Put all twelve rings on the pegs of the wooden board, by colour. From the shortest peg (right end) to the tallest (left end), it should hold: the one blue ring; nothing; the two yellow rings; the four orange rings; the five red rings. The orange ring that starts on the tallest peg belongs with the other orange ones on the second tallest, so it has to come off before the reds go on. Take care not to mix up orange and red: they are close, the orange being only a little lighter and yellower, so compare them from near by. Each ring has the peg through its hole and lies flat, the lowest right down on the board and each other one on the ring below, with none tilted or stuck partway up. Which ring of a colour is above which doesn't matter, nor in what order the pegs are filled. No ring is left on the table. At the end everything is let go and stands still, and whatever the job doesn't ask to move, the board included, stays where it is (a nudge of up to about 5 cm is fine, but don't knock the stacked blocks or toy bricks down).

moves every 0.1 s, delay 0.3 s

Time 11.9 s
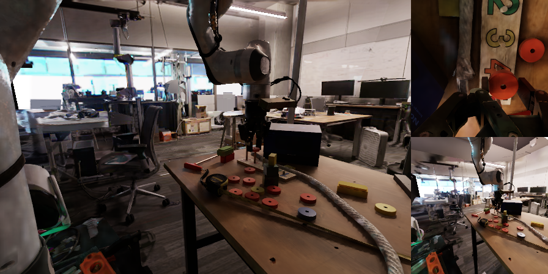C513 R543558425500600500417500445035e480443336

hold
R501499498
R503499497
R503500497
R502500497
R501500498
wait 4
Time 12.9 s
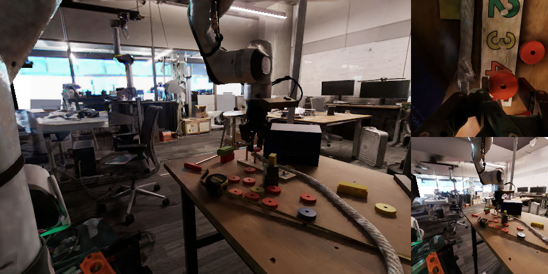C513 R544558425500600500417500445035e480443335

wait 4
R499501499
R500501499
R500502500
hold
R500502500
R500502500
R501502501
R501502501
R501503501
R501503501
R501504501
R502504502
R502504502
R502504502
R502504502
R502504503
R503504503
R502504502
R502504502
R502504501
R502504501
R501503501
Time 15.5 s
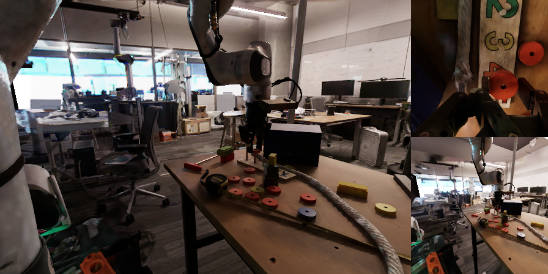C513 R543559424500600500417500445035e480443336

R502501501
R502499501
R502497501
R502497501
R502497501
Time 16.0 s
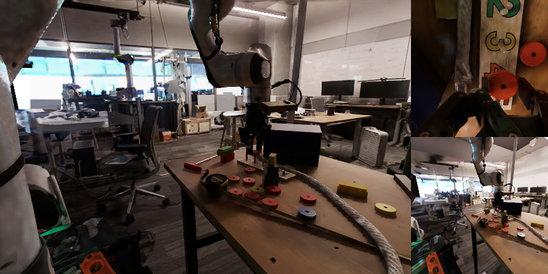C513 R543561424500600500417500445035e481444336

R502497501
R501498500
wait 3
R499504499
R499508499
R499516499
R500523499
R500526499
R501526500
